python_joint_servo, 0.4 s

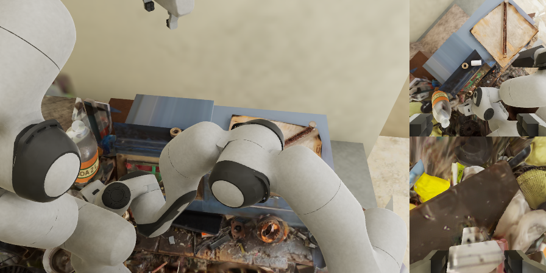R joints 65 49 6 -96 -62 167 25, 202 387 71, 28 40 -87, 48 73 49, 51. L joints -16 -24 -5 -89 -2 64 70, 313 168 717, 0 0 -100, -73 -68 0, 78. Camera -385 -14 1090, 69 9 -72, 13 -99 0
right.servo_j([1.135, 0.864, 0.110, -1.671, -1.086, 2.917, 0.433])
right.gripper.move(0.051)
left.servo_j([-0.281, -0.426, -0.091, -1.547, -0.039, 1.121, 1.226])
left.gripper.move(0.078)

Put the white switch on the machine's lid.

right.servo_j([0.885, 0.625, 0.350, -1.912, -0.856, 2.808, 0.110])
right.gripper.move(0.047)
